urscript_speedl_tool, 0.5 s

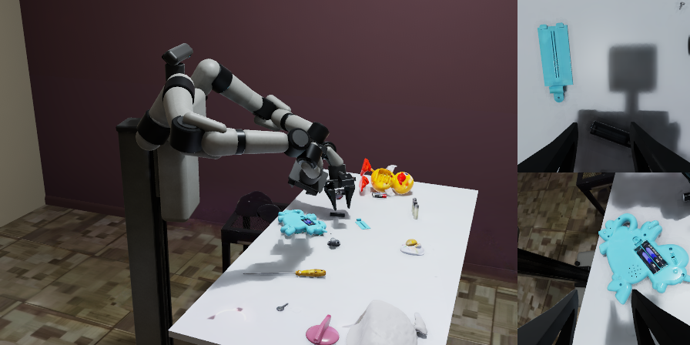R 124 639 1622, -21 69 70, 91 40 -13, 43. L 271 762 1770, 13 95 -29, -98 8 -18, 42. Base. Camera 807, 0 34 94, 100 0 0

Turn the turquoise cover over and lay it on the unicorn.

speedl(in_tool([0.003, -0.012, -0.023, 0.02, 0.12, 0.12]), a=5) # right
rq_move(130) # right
speedl(in_tool([0.008, -0.049, 0.027, -0.12, -0.03, -0.12]), a=5) # left
rq_move(130) # left
set_base([0.000, 0.000, 0.000])
